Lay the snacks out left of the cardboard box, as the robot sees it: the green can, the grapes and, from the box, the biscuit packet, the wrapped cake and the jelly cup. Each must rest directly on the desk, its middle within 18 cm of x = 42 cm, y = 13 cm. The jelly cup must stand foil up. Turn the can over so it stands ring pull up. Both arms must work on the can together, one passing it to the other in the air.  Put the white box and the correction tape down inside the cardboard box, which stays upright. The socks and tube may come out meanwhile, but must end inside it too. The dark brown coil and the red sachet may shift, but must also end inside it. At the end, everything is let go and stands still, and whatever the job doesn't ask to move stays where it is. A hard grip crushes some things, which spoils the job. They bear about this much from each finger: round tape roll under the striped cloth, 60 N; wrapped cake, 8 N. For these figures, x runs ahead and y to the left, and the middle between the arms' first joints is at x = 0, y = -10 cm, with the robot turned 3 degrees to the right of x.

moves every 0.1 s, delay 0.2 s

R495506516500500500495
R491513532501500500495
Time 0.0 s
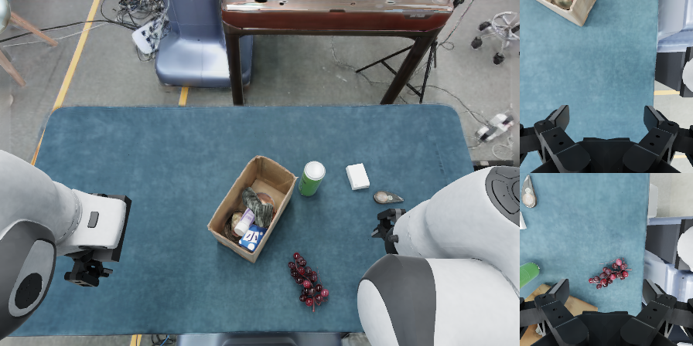C567 R559646269499600496498496400085e559559154 L435644274499600499498499400085e433559157

R484523555500501500495
R477532573
R471540586497502501500
R468544593496502501500
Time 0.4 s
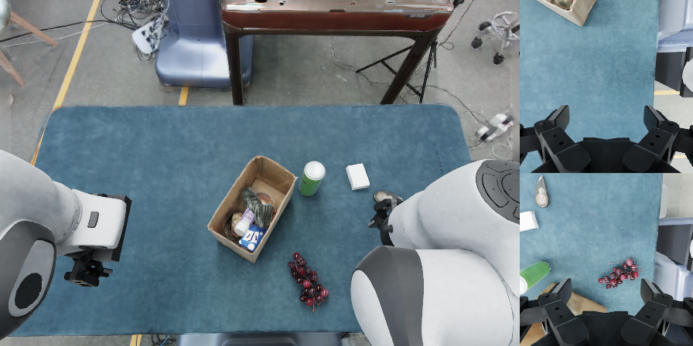C567 R558647277500600501499501400080e558557160 L435644274499600499498499400085e433559157

R467546596496502501500
R468546596496502502500
R470543593497502501500
R472541589498502501500
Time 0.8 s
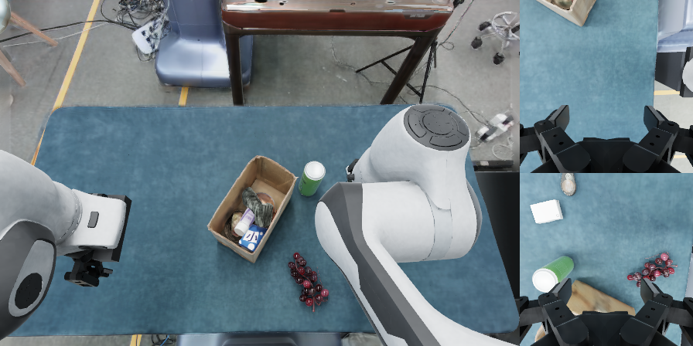C567 R550657301501600502498502400080e558551188 L435644274499600499498499400085e433559157

R477538574
R483535560
R490525539
R496514523
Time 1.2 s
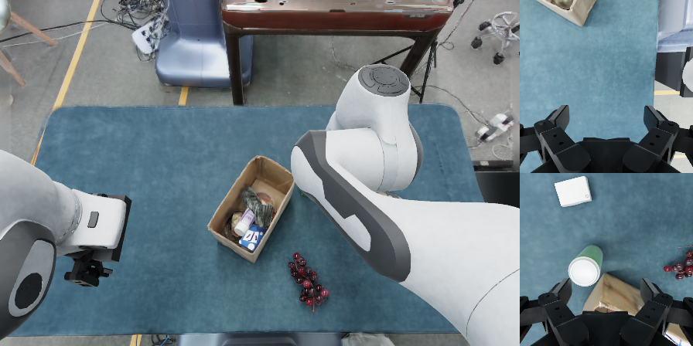C567 R542668324498600500497500400080e557555215 L435644274499600499498499400085e433559157

R499506511
R500501505500501497500
R500501502500501497500
R500502501500501497500
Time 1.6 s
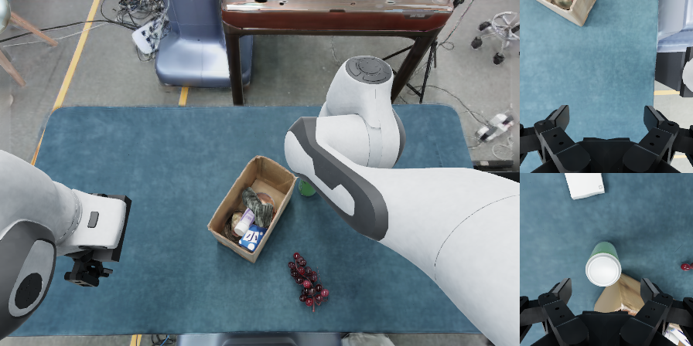C567 R540673331497600500497500400080e556559224 L435644274499600499498499400085e433559157

R500503501
R500503501
R500503501
R501503501
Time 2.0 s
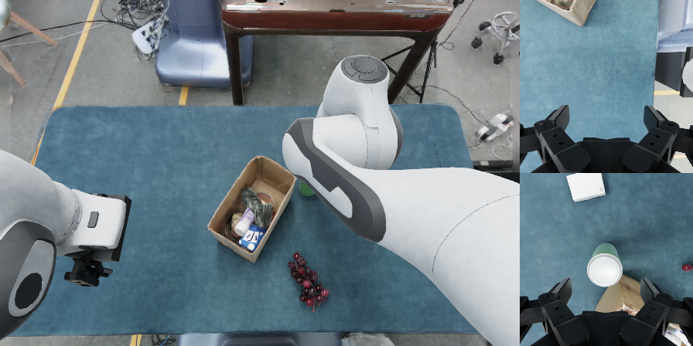C567 R540672332499600500496500400080e556559224 L435644274499600499498499400085e433559157

R501502501
hold
hold
hold
